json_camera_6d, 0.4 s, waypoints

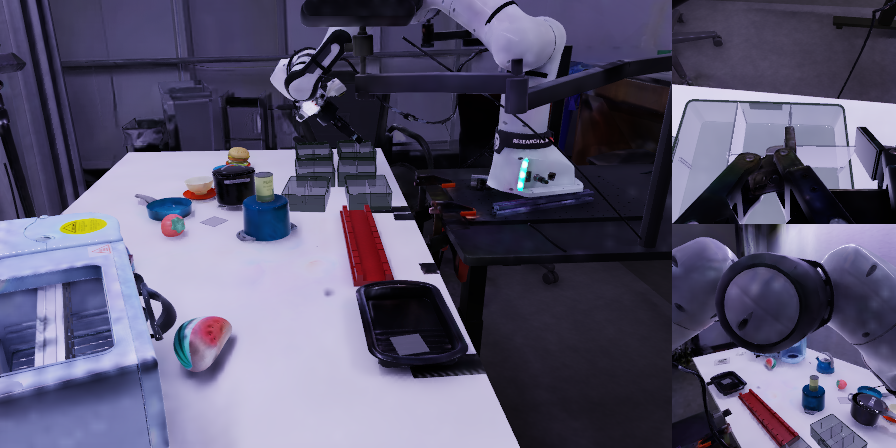R 72 -278 1845, 75 56 34, 15 36 -92, 49. Camera 534, 0 -92 -38
{"arm": {"position": [0.072, -0.278, 1.845], "rotation": [0.641, -0.744, -0.187, 0.151, 0.361, -0.920], "gripper": 0.049}}

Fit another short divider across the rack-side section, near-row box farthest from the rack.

{"arm": {"position": [0.073, -0.267, 1.848], "rotation": [0.645, -0.739, -0.196, 0.146, 0.371, -0.917], "gripper": 0.035}}
